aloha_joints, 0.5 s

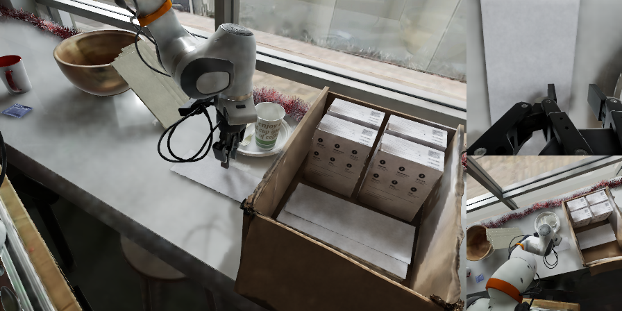R joints -1 37 -8 -118 8 154 57, 556 -98 27, -5 0 -100, 95 32 -5, 40. Camera 134 -542 603, 52 53 -68, 73 -69 2
[-0.022, 0.651, -0.142, -2.064, 0.147, 2.686, 0.997, 0.45]

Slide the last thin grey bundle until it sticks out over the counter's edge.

[-0.005, 0.645, -0.163, -2.076, 0.151, 2.687, 1.032, 0.46]
